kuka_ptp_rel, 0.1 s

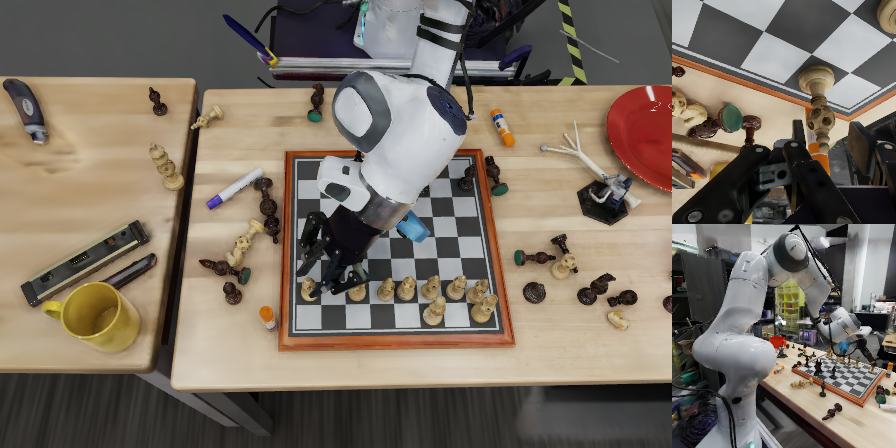R joints 22 24 -37 -118 -44 161 89, 661 -187 77, 34 -51 -79, 85 52 3, 34. Camera 947 -159 844, -45 1 -89, 2 100 1

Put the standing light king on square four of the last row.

PTP_REL {A1 -1.10, A2 -2.75, A3 1.24, A4 0.65, A5 3.74, A6 -3.27, A7 -5.15}
GRIP(54.2)
